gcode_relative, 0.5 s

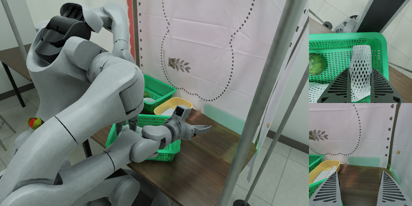R 337 -256 221, 93 0 -37, 0 -100 -1, 119. L 166 29 95, -8 12 -99, -49 86 14, 62. Camera -302 -542 782, 64 52 -56, 63 -77 0

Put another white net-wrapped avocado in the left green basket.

T2 G91 G1 X55.6 Y19.6 Z53.5 A-1.2 B-1.9 C4.1 S58.1
